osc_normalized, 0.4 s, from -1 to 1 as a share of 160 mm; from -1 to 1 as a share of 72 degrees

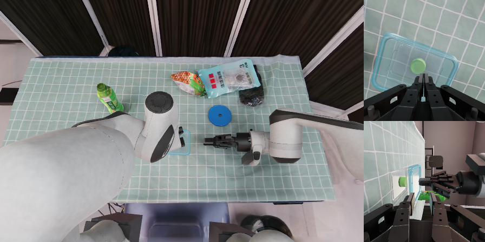R 387 -100 92, -5 99 -12, 0 12 99, 26. L 385 60 79, 0 -1 -100, -37 93 -1, 1. Camera 170 -2 831, 37 2 -93, 9 -100 2

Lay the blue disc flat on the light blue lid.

[0.000, 0.000, 0.000, 0.000, 0.000, 0.000, 0.39, 0.103, -0.147, 0.225, -0.050, 0.047, 0.061, 0.03]
